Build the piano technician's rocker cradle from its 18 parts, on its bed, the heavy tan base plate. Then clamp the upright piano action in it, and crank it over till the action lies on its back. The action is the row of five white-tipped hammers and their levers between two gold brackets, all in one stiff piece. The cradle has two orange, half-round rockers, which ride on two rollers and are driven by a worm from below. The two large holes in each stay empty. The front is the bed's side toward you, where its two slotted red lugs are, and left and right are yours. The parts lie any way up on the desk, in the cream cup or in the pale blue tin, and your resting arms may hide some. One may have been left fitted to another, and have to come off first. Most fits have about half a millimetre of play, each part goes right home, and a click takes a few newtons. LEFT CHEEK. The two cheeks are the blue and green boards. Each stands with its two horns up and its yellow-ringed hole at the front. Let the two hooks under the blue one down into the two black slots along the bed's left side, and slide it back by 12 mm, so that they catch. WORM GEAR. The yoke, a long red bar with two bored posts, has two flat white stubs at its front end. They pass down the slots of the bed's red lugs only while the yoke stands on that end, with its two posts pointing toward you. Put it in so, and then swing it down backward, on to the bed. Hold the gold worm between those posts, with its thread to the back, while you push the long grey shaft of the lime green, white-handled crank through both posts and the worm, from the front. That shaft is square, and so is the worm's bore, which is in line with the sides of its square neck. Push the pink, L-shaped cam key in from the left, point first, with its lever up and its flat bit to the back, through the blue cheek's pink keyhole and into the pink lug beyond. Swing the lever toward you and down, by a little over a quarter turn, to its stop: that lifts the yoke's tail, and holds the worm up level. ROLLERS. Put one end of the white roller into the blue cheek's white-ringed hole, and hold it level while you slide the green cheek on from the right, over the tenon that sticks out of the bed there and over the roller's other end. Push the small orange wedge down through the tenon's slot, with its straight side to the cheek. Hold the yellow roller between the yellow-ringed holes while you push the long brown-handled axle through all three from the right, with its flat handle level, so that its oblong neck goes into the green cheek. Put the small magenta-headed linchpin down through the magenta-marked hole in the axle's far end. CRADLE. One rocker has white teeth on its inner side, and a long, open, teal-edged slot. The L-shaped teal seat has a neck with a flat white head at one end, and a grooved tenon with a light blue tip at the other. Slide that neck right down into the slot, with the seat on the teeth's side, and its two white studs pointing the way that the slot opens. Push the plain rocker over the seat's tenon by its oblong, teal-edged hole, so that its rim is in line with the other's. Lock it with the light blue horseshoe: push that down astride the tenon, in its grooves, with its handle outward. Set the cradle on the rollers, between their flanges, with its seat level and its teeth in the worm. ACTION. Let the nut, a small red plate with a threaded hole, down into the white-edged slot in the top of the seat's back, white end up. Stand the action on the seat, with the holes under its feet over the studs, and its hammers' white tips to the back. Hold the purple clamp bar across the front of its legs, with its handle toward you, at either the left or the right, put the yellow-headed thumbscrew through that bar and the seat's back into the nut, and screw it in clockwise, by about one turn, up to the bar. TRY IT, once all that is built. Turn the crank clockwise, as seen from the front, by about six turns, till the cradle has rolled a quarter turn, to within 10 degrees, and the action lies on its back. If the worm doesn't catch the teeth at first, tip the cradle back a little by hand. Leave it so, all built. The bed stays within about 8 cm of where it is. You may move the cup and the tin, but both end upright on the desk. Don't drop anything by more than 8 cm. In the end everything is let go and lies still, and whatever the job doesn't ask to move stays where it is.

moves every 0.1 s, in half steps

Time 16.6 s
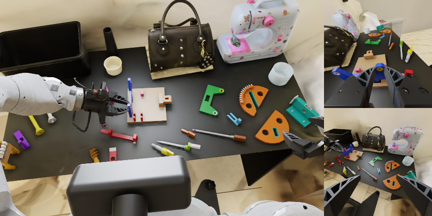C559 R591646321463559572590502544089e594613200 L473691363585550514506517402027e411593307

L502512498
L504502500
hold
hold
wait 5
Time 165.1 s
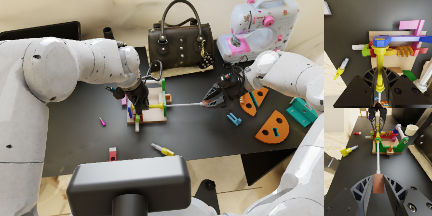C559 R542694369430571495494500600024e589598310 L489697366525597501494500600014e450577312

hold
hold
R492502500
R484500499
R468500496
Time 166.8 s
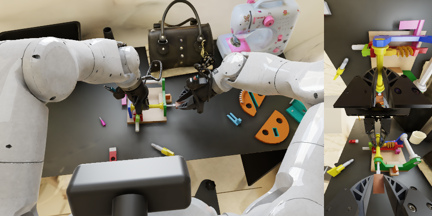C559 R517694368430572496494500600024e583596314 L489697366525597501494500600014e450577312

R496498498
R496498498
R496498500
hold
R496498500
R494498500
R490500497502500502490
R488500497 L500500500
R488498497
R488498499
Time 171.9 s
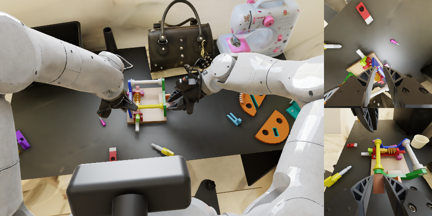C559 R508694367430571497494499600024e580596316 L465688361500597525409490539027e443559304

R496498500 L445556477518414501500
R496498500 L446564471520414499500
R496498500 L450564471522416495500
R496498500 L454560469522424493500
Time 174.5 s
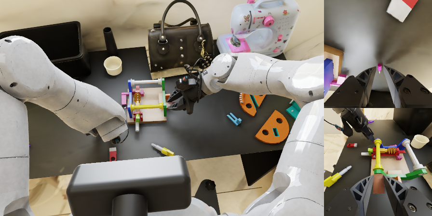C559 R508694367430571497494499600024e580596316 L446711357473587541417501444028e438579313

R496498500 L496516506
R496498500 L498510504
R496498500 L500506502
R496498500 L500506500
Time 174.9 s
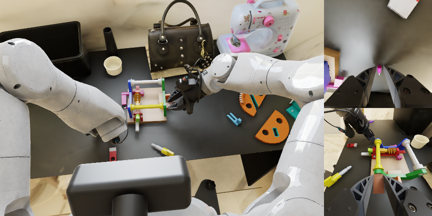C559 R508694367430571497494499600024e580596316 L445712357473587541417501444028e438581313

R496498500 L500504500500500500471
R496498500 L500502502500500500471
R496498500 L500502502500500500485
R496500500 L500502500500500500491
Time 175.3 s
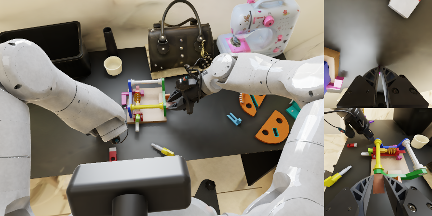C559 R508694367430571497494499600024e580596316 L445713358473587541417501444009e438581313

R496500500 L500502500500500500491
R496498500 L500502500500500500491
R496498500 L500496500
R496498500 L500490498
R496498500 L500476500
R496498500 L500462502
R496498500 L502462504
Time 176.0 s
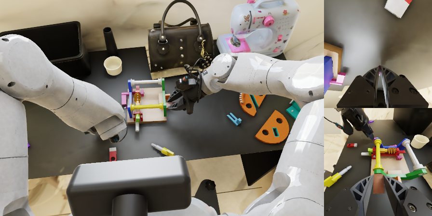C559 R508694367430571497494499600024e580596316 L445708357473587541417500444009e438578312

R496498500 L502470504
R496498500 L502482502
R496498500 L502492502
R496500500
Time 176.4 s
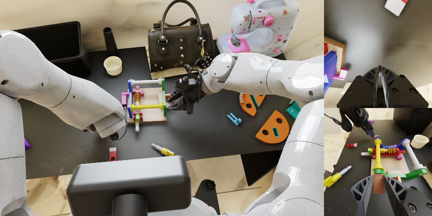C559 R508694367430571497494499600024e580596316 L445706358473587541417500444009e436575311

R496500500
R496498500
R496498500
R496498500
R496498500
R496498500
R496498500
R496498500
R496500500
R496498500
R496498500 L506492500503492488491
R496498500 L512486503505486474491
R496498500 L521470511507474448491
R496498500 L529460514508462428491
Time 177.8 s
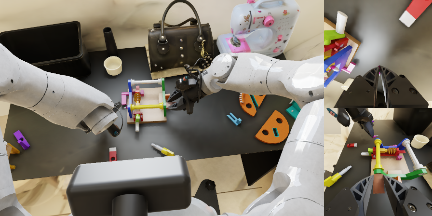C559 R508694367430571497494499600024e580596316 L450702358492591541429524434009e423574307

R496500500 L531450520503454418491
R496498500 L533450516495454414491
R496498500 L531448522487452413491
R496498500 L529450520479454415491
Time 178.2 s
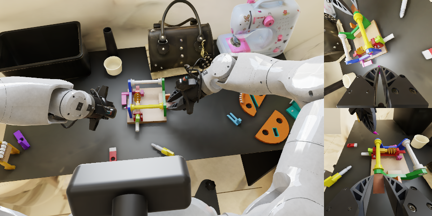C559 R508694367430571497494499600024e580596316 L460691361537585539479548415009e397579294

R496498500 L527454520471458418491
R496498500 L527456518463462418491
R496500500 L527462518458468424491
R496500500 L525470515454474431491e498550508
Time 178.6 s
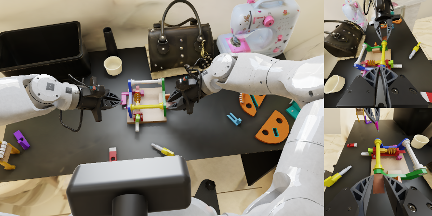C559 R508694367430571497494499600024e580596316 L467680364573561531524520405009e389589289

R496498500 L519492511465484450491e509542519
R496498500 L512512509476492469491
R496498500 L508524500487496487491
R496498500 L502526500
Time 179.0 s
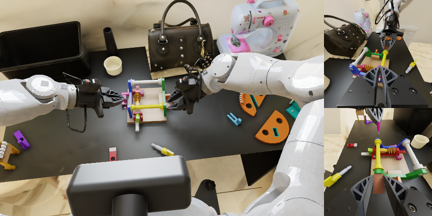C559 R508694367430571497494499600024e580596316 L470681365582550527532500405009e390596292

R496498500 L502514498
R496498500 L500508500
R496498500 L500504500
R496500500 L500504500
R496500500 L498504500
R496498500 L498504500
R496498500 L500504500
R496498500
R496498500
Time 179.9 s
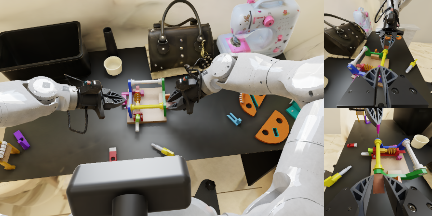C559 R508694367430571497494499600024e580596316 L470682365582550527532500405009e391596292

R496498500
R496498500
R496498500
R496500500
R496498500 L500502500
R496498500 L498504500498500500491
R496498500 L498508500
R496498500 L500508500496500498491
R496498500 L502508498
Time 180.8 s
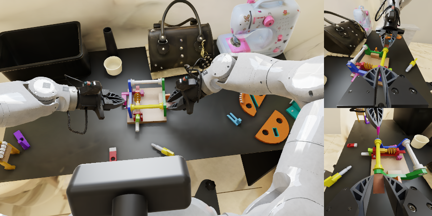C559 R508694367430571496494499600024e580596316 L470684365582550527532498405009e391597293

R496498500 L502506500
R496500500 L502506500
R496500500 L502506500
R496498500 L500504500
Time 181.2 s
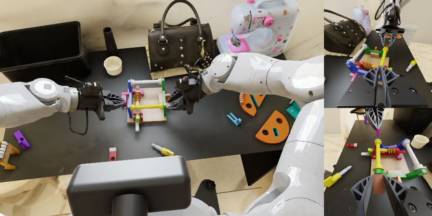C559 R508694367430571496494499600024e580596316 L470685365582550526532498405009e392598293

R496498500 L500502500
R496498500
R496498500
R496498500
R496498500
R496500500
R496500500
R496498500
R496498500
R496498500
R496498500
R496498500
R496500500
R496500500
R496498500 L500502500
R496498500 L500504500
R496498500 L500508500
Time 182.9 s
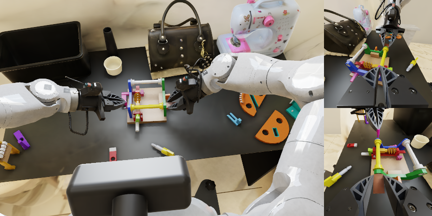C559 R508694367430571496494499600024e580596316 L470686365583550526532498405009e392599294

R496498500 L500512498
R496498500 L500514498
R496500500 L500514498
R496500500 L500512498
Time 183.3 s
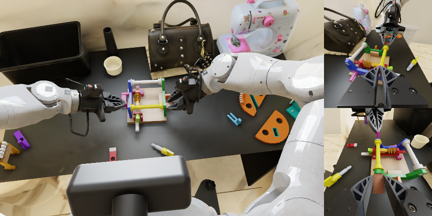C559 R508694367430571496494499600024e580596316 L470688365583550526532498405009e392600294

R496498500 L500508498
R496498500 L500506498
R496498500 L500504498
R496498500 L500504498
R496498500 L500504498
R496500500 L500504498
R496500500 L500504498
R496498500 L500504498
R496498500 L498504498
R496498500
R496498500
R496498500
R496500500
R496500500
R496498500502498500514 L500502498500500502514
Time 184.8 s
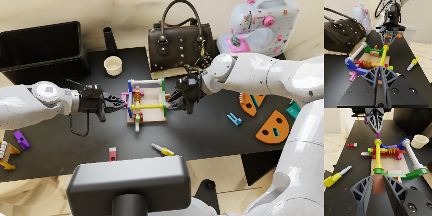C559 R508694367430571496494499600025e580596316 L470688365583550527532498405010e393600294

R496498500502498500509 L500502498500500502509
R500496500500498500506 L494498498500500500506
R516494503 L490488499
R532484506500504498500 L476480495
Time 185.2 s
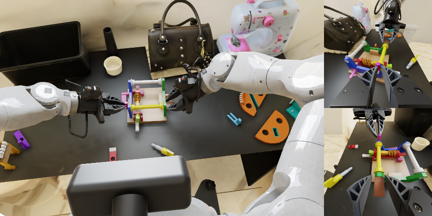C559 R508692367429570496493499600032e581595315 L468689364582550526531498405018e392600293

R548476505500506496500 L464472492
R576486504497516490500 L466472496
R594498505493526486500 L474476499
R612516508491540483500 L488484499
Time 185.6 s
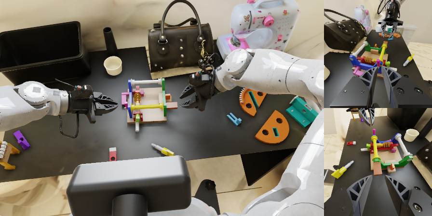C559 R522690368434575503507502600032e589591310 L462685362582550526532498405018e389598290

R622526509489548481500 L494490502
R628532505489552481500 L500494500
R626532505491554483500e557510447 L500494502
R624532503493554486500e557518443 L500494502
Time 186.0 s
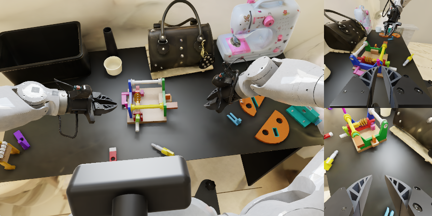C559 R547696370449584520544506589032e599590300 L462685362582550526532498405018e388598289

R622530505497554488500 L500494502
R622530505499554490500 L500496502
R626532503498554492500
R620532501498552494500
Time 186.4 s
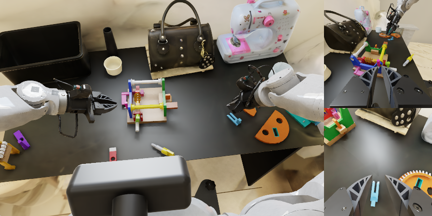C559 R571701372465586536575503566032e607594291 L462684362582550526532498405018e388597289

R614530502500550494500
R586524499500536494500
R560518497500522496500
R530508498500510498500
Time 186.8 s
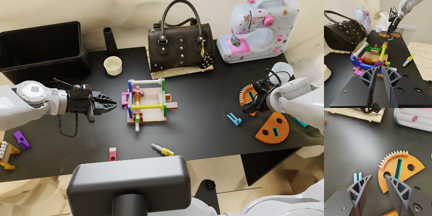C559 R585705373476587543588501547032e610596287 L462684362582550526532498405018e388597289

R516504497
R508502498
R508502498
R508502498
R508502498
R506502498
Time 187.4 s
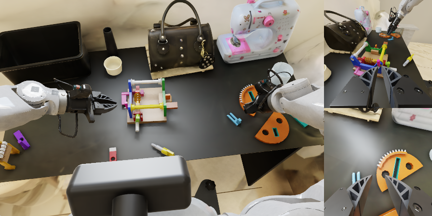C559 R586705373477587543589501546032e610596287 L462684362582550526532498405018e388597289

R504502498
R504502498
hold
hold
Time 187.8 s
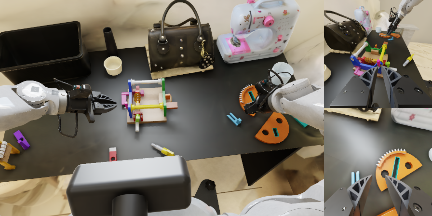C559 R587706373477587544589500546032e610596287 L462684362582550526532498405018e388597289

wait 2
R498506502
R498512506
R495518512
R493522516
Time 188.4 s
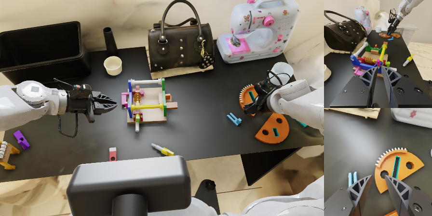C559 R587709374477587544589500546032e608597289 L462684362582550526532498405018e388597289

R491522514
R491518510
R492510508
R494506506
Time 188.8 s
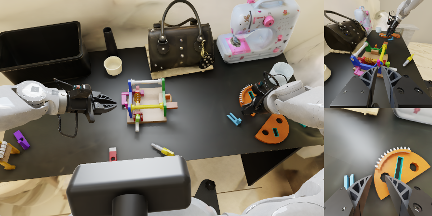C559 R586712375478587543589500546032e606599293 L462684362582550527532498405018e388597289

R494504506
R494502504
R494500504500500502468
R496498504500502502468
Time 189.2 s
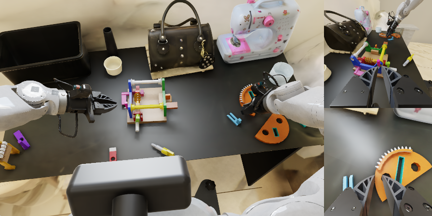C559 R586713376477587543589500546018e606599293 L462684362582550527532498405018e388597289

R496498502500500500482
R496498502500500500483
R494498502500500500483
R496492502
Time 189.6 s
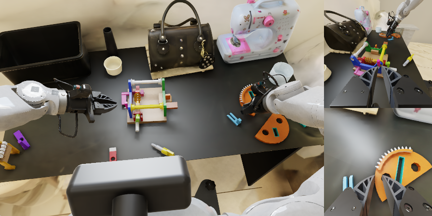C559 R586712376478587543589500545018e606599293 L462684362582550527532498405018e388597289

R496488502
R500476500
R502466496
R502468496
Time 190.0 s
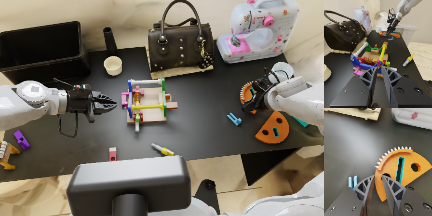C559 R586707376477587543589500546018e607597291 L462684362582550527532498405018e388597289

R500476496
R500488496
R502496500
hold
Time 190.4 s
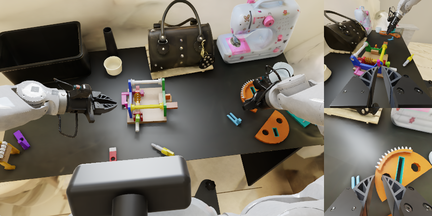C559 R585705376477587543589501546018e608596289 L462684362582550527532498405018e388597289

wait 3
R490494495502488494490 L502488492494500504500
R476486493507474490490 L503476484488498505500
R443468489513450481490 L508442466480492507505
R425458484520432473490 L509424452469488510505
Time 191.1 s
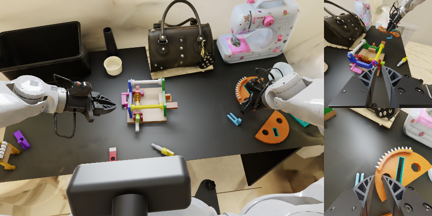C559 R579701374477587543572486567018e609593288 L462678357578559522536486408021e386591284

R407448483524422471490 L513400449469488512505
R407448479524418467490 L511392447467486514500
R401448478526416465490 L513388445467484516500
R403446478526416465490e492468502 L513390445469482518500
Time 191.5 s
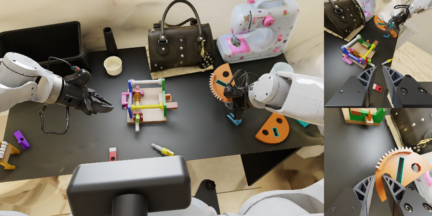C559 R561690370472585544515458590018e607585287 L464659344567573512551467420024e382579274

R403448476526418465490e488468505 L515396449473484516500
R403446480530418466490 L515404455477486515500
R403446478530416464490 L510432467483490511500
R407448475530418464490 L509454478491494510500e521446487
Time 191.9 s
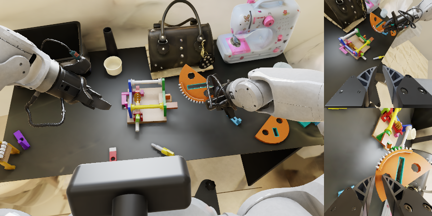C559 R542679367468583545451445568018e603577290 L466643335559580506562459433024e383571269

R407448477532418464490 L505478490496496506500e522452493
R407448477532418464490 L500492498
R407448477532418464490e457452516
R407448479534418464490e455456513
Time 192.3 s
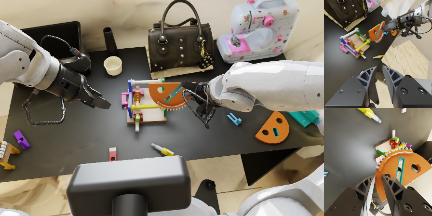C559 R523669362464582544411455511018e593565294 L466641335557582506563460434024e385566268

R405446481536420466490 Le516470499
R405444479538420464490 Le520464499
R411448479538424466490 L504512500
R413452479536428468490 L516522501
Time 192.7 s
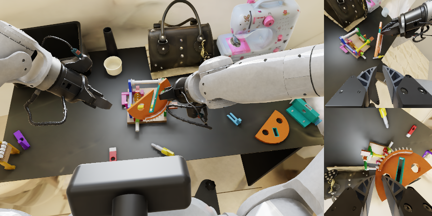C559 R505658359459580545415484451018e582555295 L467643335557582506563461433024e388562269

R437466484525448475490 L532546500
R457476488517466485490e476484501 L542560500e533486546
R480490493506484492490e494498500 L534554496e532486542
R492496496 L520542495
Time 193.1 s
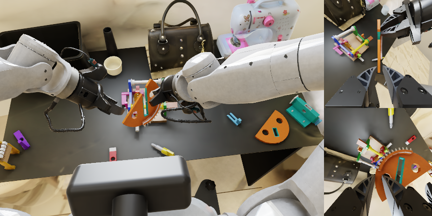C559 R498654357458579544426498433018e577552296 L474652336557582506563461433024e392562276

L510522499
L504510498
hold
hold
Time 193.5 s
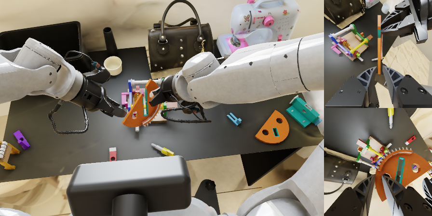C559 R498654357458580544426498433018e577552296 L475654335557582505563460433024e393562278

hold
hold
hold
hold
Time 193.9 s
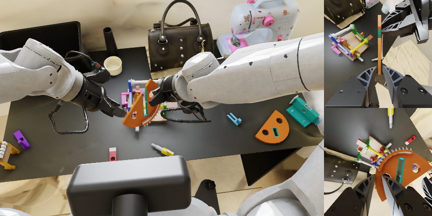C559 R498654357458580543426498433018e577552296 L475654335557582505563460433024e393561278

hold
hold
hold
L502504500
L506510498
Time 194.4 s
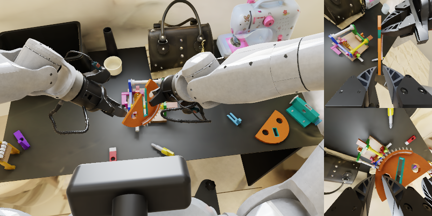C559 R498654357458580543426498433018e577552296 L475654336558582506563460433024e394561278

L512520499500502500500
L516526497498504502500
L514524497
L514520501
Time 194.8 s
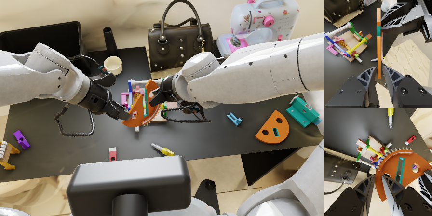C559 R498654357458580543426498433018e577552296 L478658335557582504562460433024e396562282

L510514501
L506510500
L504506500
hold
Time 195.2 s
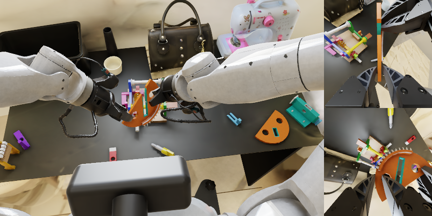C559 R498654357458580543426498433018e577552296 L479660335557582504562460433024e397562283

L502502500500500500475
L502500500500500500475
L500500500500500500488
L502500500500500500493
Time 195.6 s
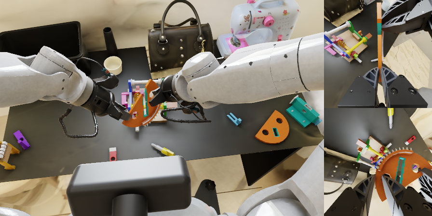C559 R498654357458580543426498433017e577552296 L479660335557582504563460433008e397562283

L502500500500500500493
L500500500500500500493
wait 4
R498500500500500500515
R500500500500500500514
R500500500500500500511
hold
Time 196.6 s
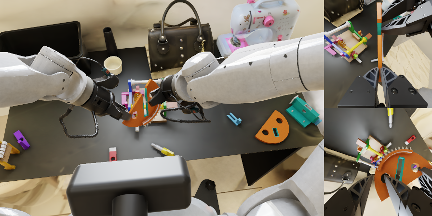C559 R497654357458579544426498433030e577551295 L479660335557582504562460433008e397562283

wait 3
R504494498
R506490494
R513476487
R517468479
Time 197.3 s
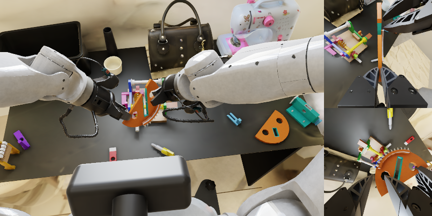C559 R499651355458580544426498433030e579550292 L479660335557582504562460433008e397562283

R515468483
R513476485
R509488490
R502498496
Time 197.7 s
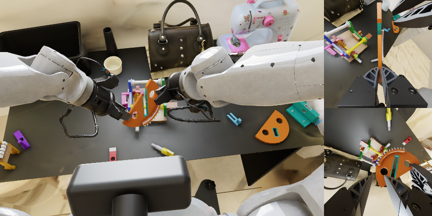C559 R501646353458579544426498433030e582549287 L479660335557582504562460433008e397562283

hold
hold
R514512501 L499508516504488506493
R530520504498502496500 L498516532507478510493
R562542510494504492500 L497530560517456521493
